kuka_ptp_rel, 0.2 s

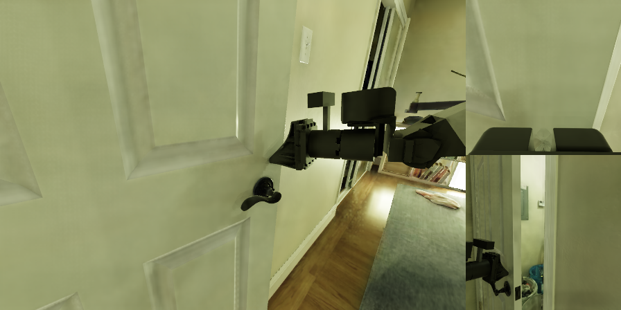R joints 8 115 78 29 7 2, 593 67 165, 99 2 -14, 2 -100 -2, 0. Camera 396 446 315, 62 -72 -31, -75 -66 0

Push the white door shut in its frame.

PTP_REL {A1 -1.04, A2 4.73, A3 6.76, A4 -1.11, A5 -1.15, A6 -0.44}
